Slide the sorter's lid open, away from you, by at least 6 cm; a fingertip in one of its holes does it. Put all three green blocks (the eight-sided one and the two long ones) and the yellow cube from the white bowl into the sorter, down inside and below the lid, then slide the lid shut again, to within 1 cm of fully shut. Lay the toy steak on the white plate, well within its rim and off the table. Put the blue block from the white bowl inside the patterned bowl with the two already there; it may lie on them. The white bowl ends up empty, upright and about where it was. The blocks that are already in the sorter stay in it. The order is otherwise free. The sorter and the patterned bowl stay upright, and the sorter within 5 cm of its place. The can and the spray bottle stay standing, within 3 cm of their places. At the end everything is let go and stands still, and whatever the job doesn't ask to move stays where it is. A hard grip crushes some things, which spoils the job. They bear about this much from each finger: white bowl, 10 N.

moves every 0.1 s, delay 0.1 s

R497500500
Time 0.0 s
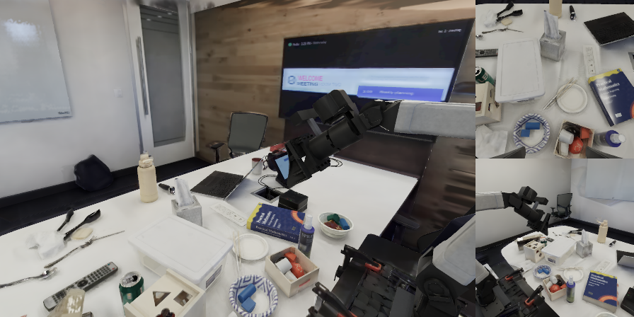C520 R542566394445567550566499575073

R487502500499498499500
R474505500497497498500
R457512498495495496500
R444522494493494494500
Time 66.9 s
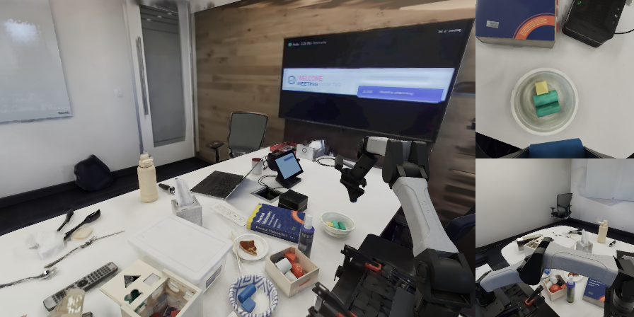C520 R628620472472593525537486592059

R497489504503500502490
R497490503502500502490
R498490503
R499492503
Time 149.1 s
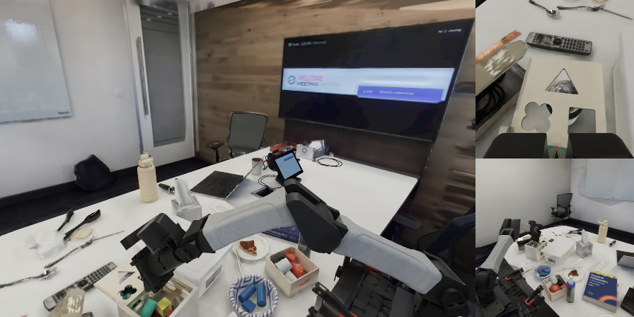C520 R444634365431568526538504592000

R502500500
R502500499
R511501494496499493500
R520502488493499487500
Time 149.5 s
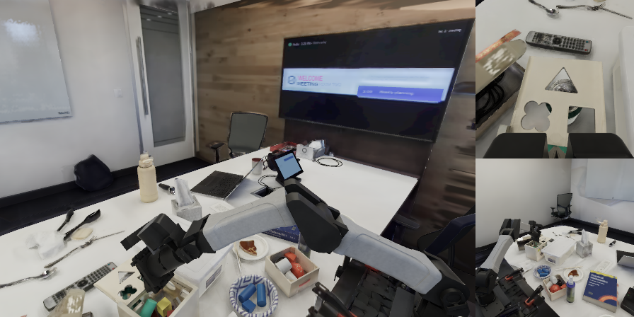C520 R446635365434570526539503592000

R518494484490499488500
R507481482488499494500
R502478480487499497500
R505482478486499496500
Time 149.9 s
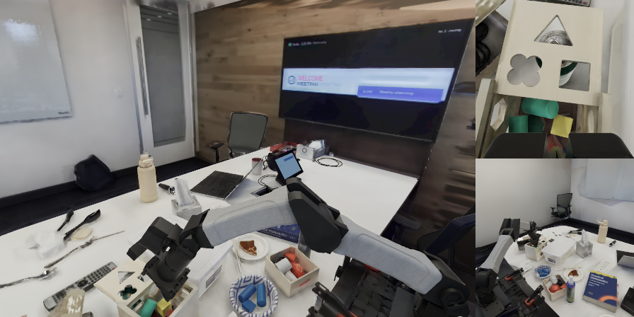C520 R459639361453586520539499592000

R507484477486499496500
R506485477486499496500
R502485480488500499500
R496486483489500501500
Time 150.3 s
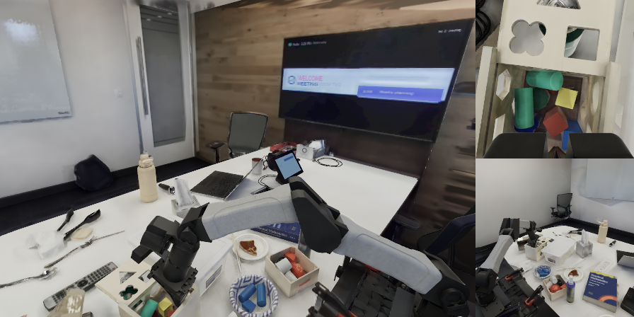C520 R467638356465593511538503592000

R494489486491500502500
R492489488492500503500
R488482491494501505500
R487474492495501506500
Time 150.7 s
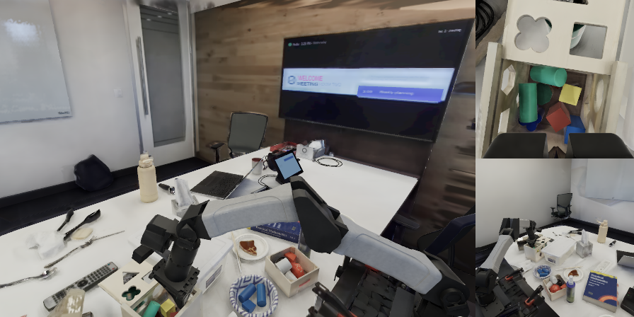C520 R469637354468595507538506592000

R486461493495501507500
R484450494496501509500
R484437493496501512540
R487429492495501513540
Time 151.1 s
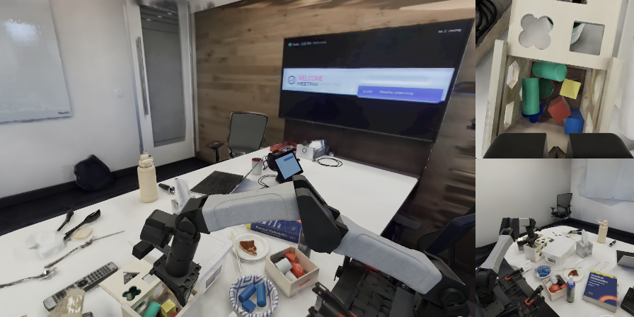C520 R470632353471595506538506592004

R487437493495501512540
R487452493496501511540
R486470494496501509527
R489480494496501507515
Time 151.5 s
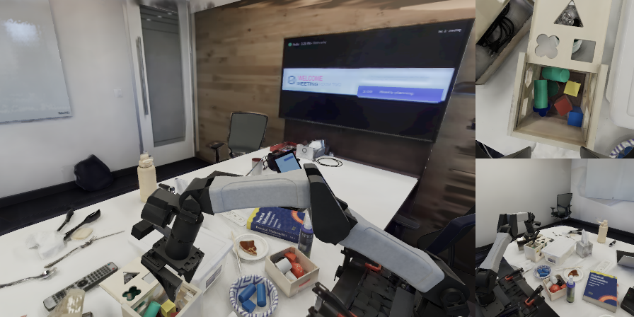C520 R470620353466594505538509592067

R489481495497501506500
R489481495497501506500
R489481496497501506500
R491486497498501505500
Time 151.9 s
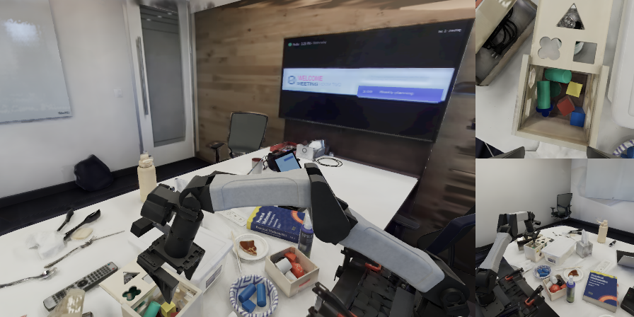C520 R468618352464593503538512592075

R495492498499500503500
R497494500
R497494501
R497495501
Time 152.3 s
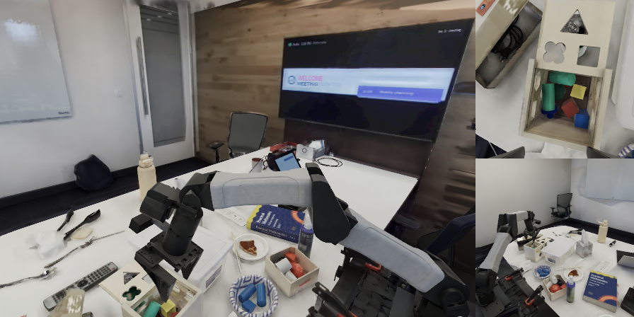C520 R467617351462592502539514591075

R499497501
hold
hold
hold
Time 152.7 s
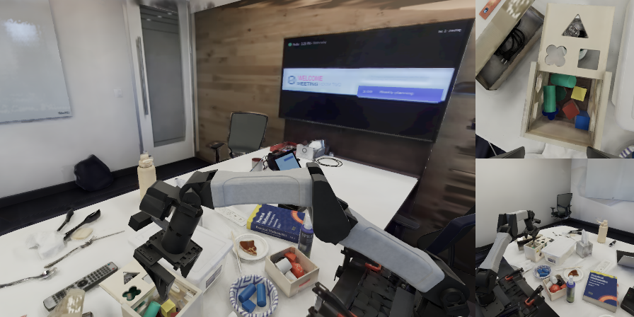C520 R467616351461592502538515591075

hold
R501502500
R501503500
R502503500
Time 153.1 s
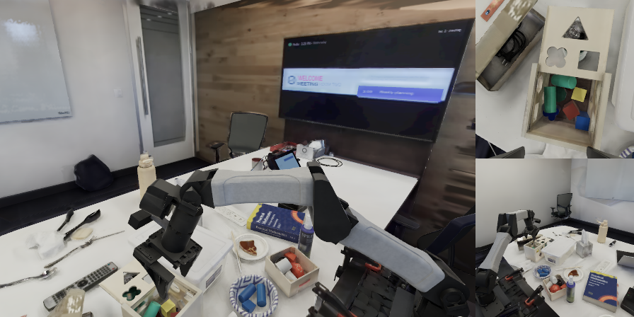C520 R466615351460592502538515591075

R502503501
R488503507504501505460
R474503513507501511460
R478504512507501509460
R480509515509501508462
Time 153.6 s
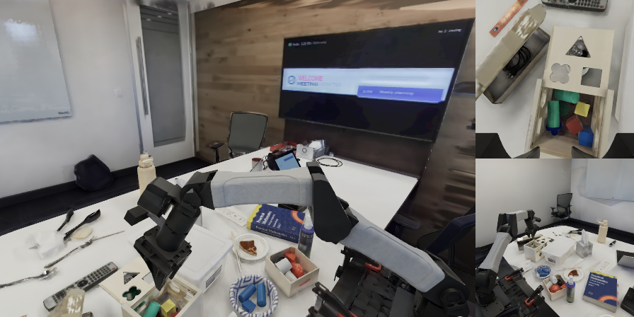C520 R459614353450587505537516591027

R476515518511502510484
R482516516509502507500
R486521518510503506500
R480524521511503509500
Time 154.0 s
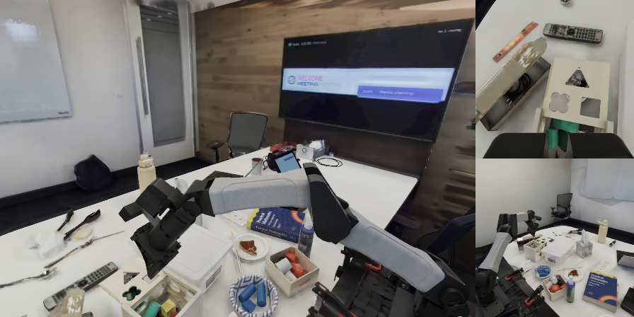C520 R450614357437577512536514592000

R482530522512504508500
R487534521512505506500
R494540518510505502500
R501547515508505498500
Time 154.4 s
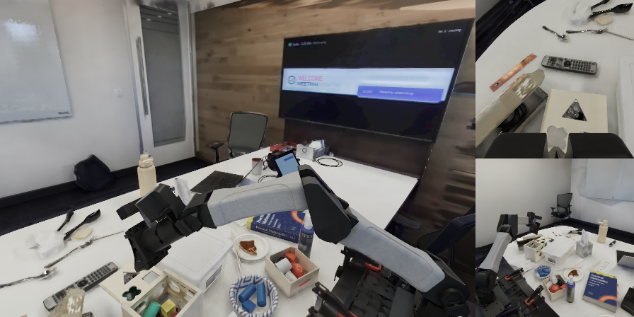C520 R440614363425562522536511592000

R505553510506503494500
R509558506503502492500
R511560504502502490500
R512561503501501489500
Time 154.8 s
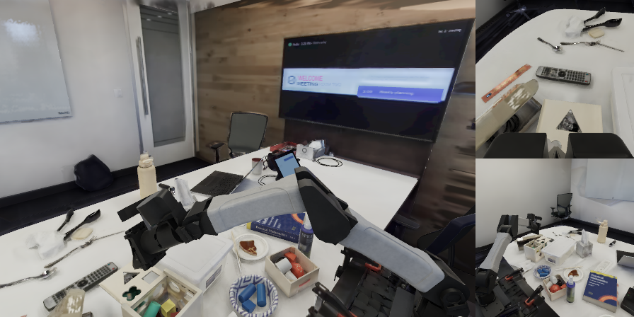C520 R438616366422557527538508592000

R511558502501501490500
R510554501500501491500
R510550501500501491500
R510550502500501491500
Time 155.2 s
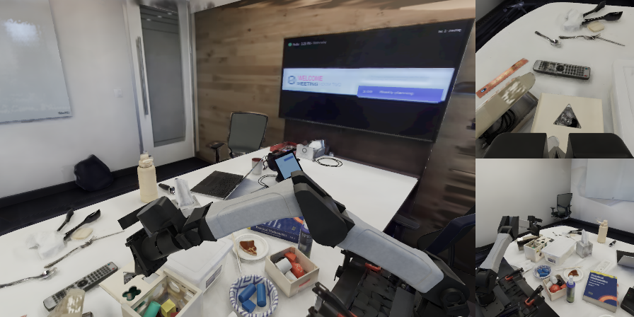C520 R439621366424558528539507592000

R510552501500501491500
R510550501500501492500
R509546501500501493500
R509542501500501493500
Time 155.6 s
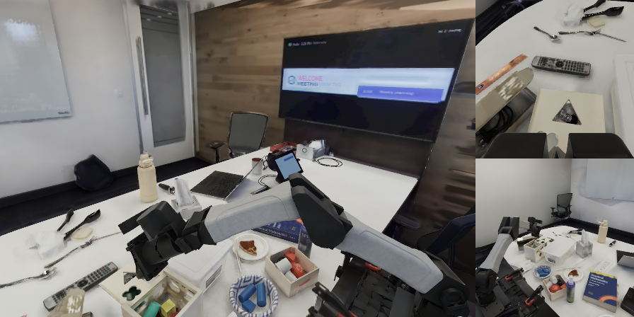C520 R439623366424559528539507592000

R510543501500501492500
R511543501500501492500
R510543501500501492500
R510539501500501492500
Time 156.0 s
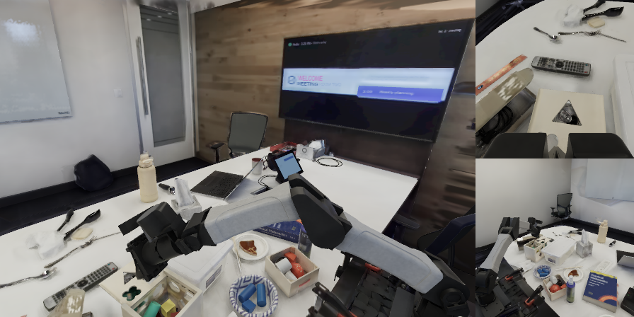C520 R439625366425560528539506592000

R507528501500500494500
R504512501
R502505500
R502505499
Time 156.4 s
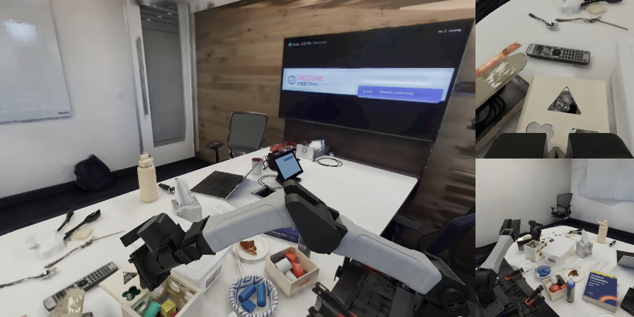C520 R441632366428563528540505592000

R502505499
R501505500
R501505500
R501505500
R501505500
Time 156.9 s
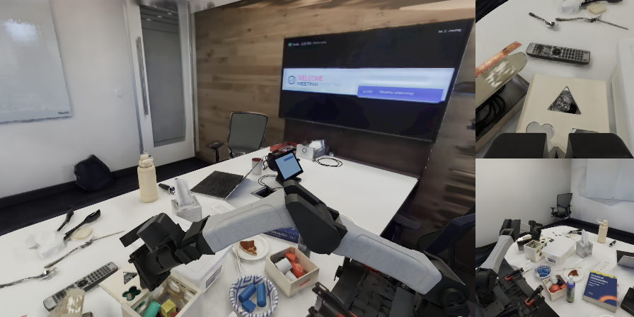C520 R441632366428563528540504592000

R501505500
R501505500
R501505499
R510506494496500493500
R519508488492500487500
R525507484489500485500
R525508482488500485500
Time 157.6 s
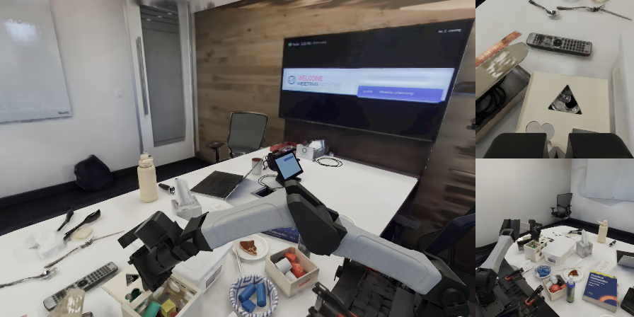C520 R444632364434570525539503592000

R526507481487500486500
R525506481487500487500
R525506481487500488500
R525506480487499488500
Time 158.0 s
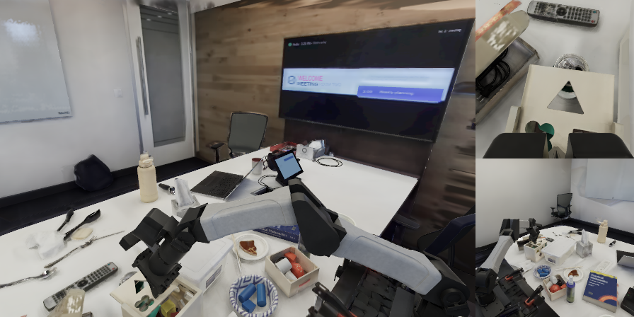C520 R452633358446583516539507592000

R526506480487499488500
R526506480487499488500
R521505483489500491500
R515505487491500493500
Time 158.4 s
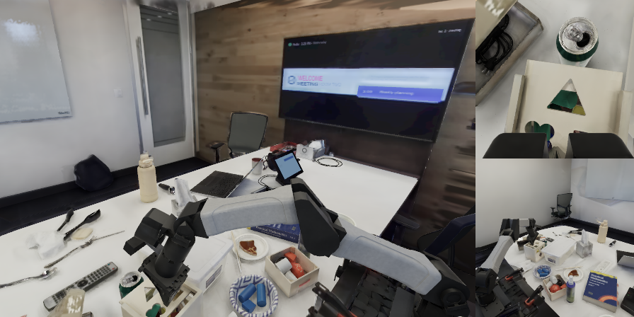C520 R461633353458590506538511592000

R511505491493501495500
R508505492494501497500
R504497496496502499500
R504488496496502499500
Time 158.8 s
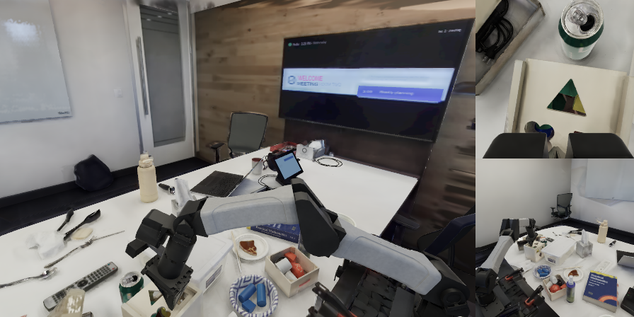C520 R464633351462592503538513592000

R504474496497502500500
R499460498498502503500
R495445498498502507540
R490430497498503511540
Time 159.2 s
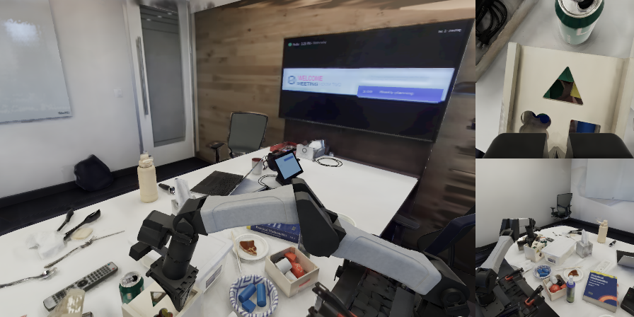C520 R469633350470595500539512591004

R488434497498503512540
R484436497498502514540
R481437498498502516527
R481438498498502515515
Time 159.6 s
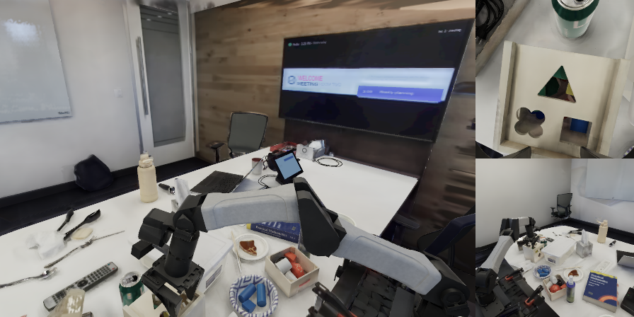C520 R471631350473596500540511591067

R482441498499502514500
R483445499499502514500
R484447500499501513500
R487452500500501511500
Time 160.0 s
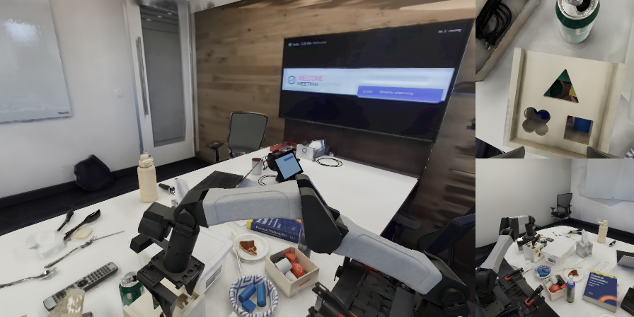C520 R469626349468595499540514590075

R492467501500501507500
R496482501500500504500
R500494501
hold
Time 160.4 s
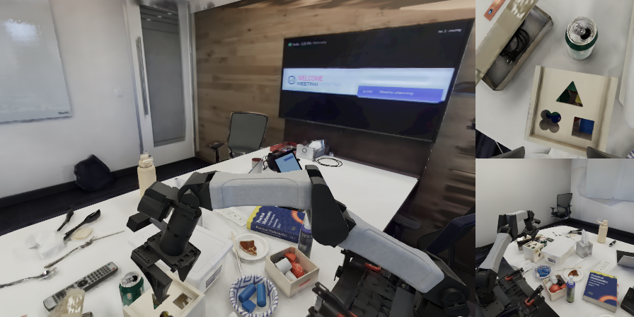C520 R466616349460592499540518590075

R502502502
R502502502
R502502501
R502501502
R502502502
R501502501
R501502501
hold
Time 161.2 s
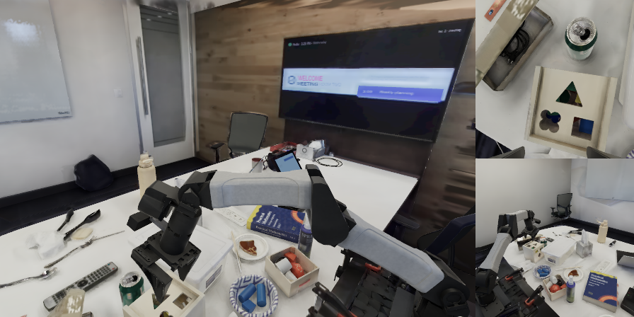C520 R466616349460592499540518590075

hold
hold
hold
hold
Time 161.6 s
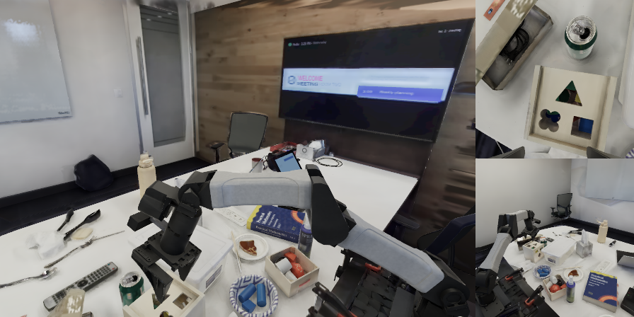C520 R466616349460592499540518590075

hold
hold
hold
hold
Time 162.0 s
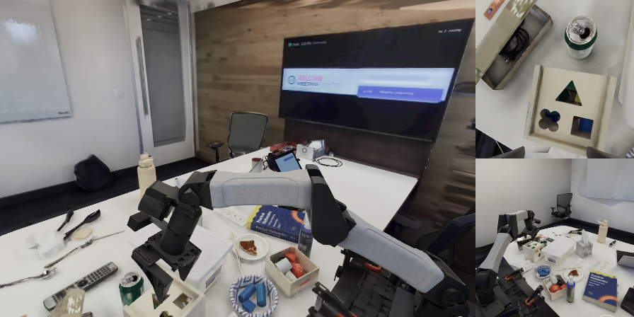C520 R466616349461592499540518590075

hold
hold
hold
hold
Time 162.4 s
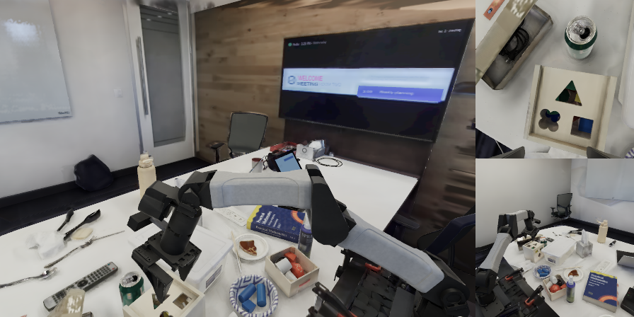C520 R466616349461592499540518590075

done
